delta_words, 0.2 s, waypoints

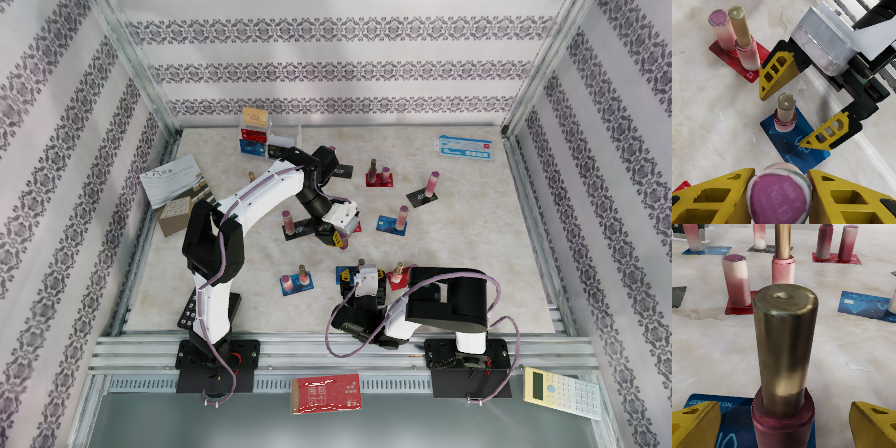R 52 925 379, -7 27 96, 100 -1 8, 63. L 3 808 421, 52 76 -38, -58 -2 -82, 24. Camera 957, -1 87 50, 100 2 0

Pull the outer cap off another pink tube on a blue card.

R right 12 up 16 near 23 cw 2 tipright 2 open 1 L right 8 down 23 near 13 tipaway 4 tipright 3 close 24
